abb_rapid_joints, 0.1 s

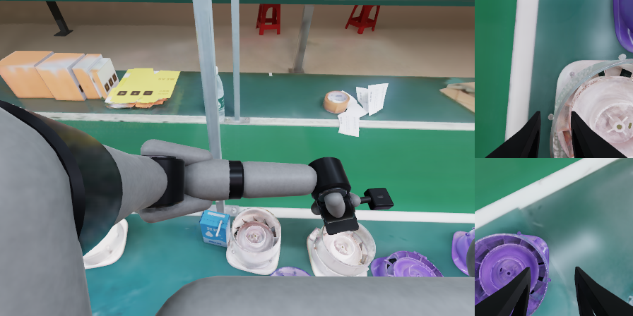R joints 27 38 67 -124 -1 87 -49, 275 -626 164, 39 -38 -84, -53 -84 13, 39. L joints -42 3 -80 -95 34 59 1, 360 -197 80, 15 -42 -89, -99 -7 -13, 27. Torso joints 646. Base. Camera 66 60 614, 69 0 -72, 0 -100 0
T_ROB_R: MoveAbsJ [26.9,38.2,66.7,-123.7,-1.4,86.8,-48.9], vmax, fine, tool0;
T_ROB_R: g_MoveTo 39.4;
T_ROB_L: MoveAbsJ [-42.2,2.6,-80.4,-95.0,33.6,59.1,0.6], vmax, fine, tool0;
T_ROB_L: g_MoveTo 27.0;
Set_torso [645.7];
Set_base [0.0,0.0,0.0];

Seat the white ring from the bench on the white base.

T_ROB_R: g_MoveTo 40.2;
T_ROB_L: MoveAbsJ [-43.3,3.3,-78.9,-98.4,35.2,61.5,0.6], vmax, fine, tool0;
T_ROB_L: g_MoveTo 29.4;
